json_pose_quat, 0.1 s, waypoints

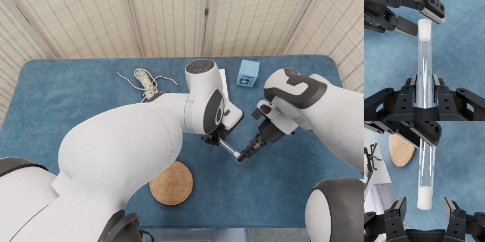R 440 -175 92, -50 57 -66, 54 -39 -75, 50. L 493 -100 101, -22 -27 -94, -77 64 0, 19. Camera 218 8 871, 40 3 -92, 6 -100 -1
{"right": {"position": [0.440, -0.175, 0.092], "rotation": [0.398, -0.826, -0.382, 0.119], "gripper": 0.050}, "left": {"position": [0.493, -0.100, 0.101], "rotation": [0.161, 0.419, -0.890, 0.077], "gripper": 0.019}}

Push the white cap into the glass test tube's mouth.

{"right": {"position": [0.442, -0.194, 0.107], "rotation": [0.396, -0.825, -0.386, 0.116]}, "left": {"rotation": [0.160, 0.420, -0.890, 0.074], "gripper": 0.000}}
